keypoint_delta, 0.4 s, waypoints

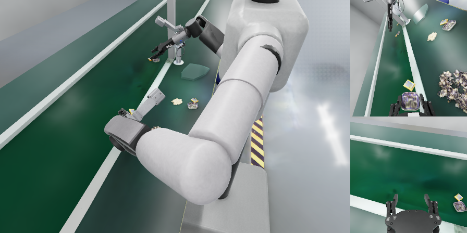R -120 523 1082, -82 57 2, 2 -1 100, 70. L -179 562 616, -17 54 82, 67 67 -30, 49. Camera 663, 0 67 74, 100 0 0

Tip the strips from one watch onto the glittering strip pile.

L441534522495472520475537464
